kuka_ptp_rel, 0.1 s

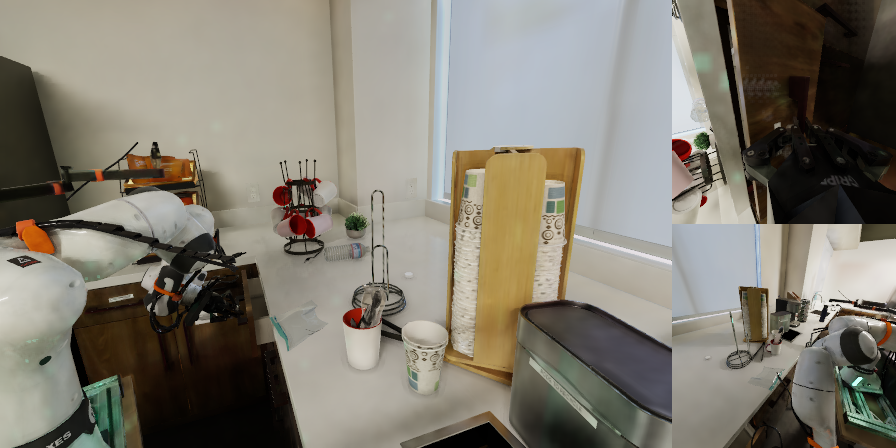R joints 34 83 44 -76 -114 99 46, 452 555 -119, 76 -22 -61, -58 17 -80, 15. Camera 144 -561 511, 55 80 -26, 82 -58 -5

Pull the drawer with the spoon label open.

PTP_REL {A1 1.15, A2 -0.08, A3 -0.02, A4 -0.08, A5 0.75, A6 -0.60, A7 0.66}
GRIP(0.0)
